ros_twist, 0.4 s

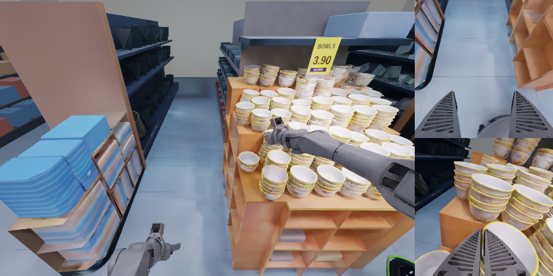R 870 -311 221, 89 1 -46, 14 -96 24, 5. L 437 220 -130, 49 -1 -87, 0 -100 2, 119. Base. Camera 55 23 723, 84 0 -54, 1 -100 0

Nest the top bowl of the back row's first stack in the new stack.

right_twist: {linear: {x: -0.012, y: 0.006, z: 0.039}, angular: {x: 0.00, y: 0.00, z: 0.00}}
right_gripper: {position: 0.000}
left_twist: {linear: {x: 0.000, y: 0.000, z: 0.000}, angular: {x: 0.00, y: 0.00, z: 0.00}}
left_gripper: {position: 0.119}
cmd_vel: {linear: {x: 0.000, y: 0.000}, angular: {z: 0.000}}
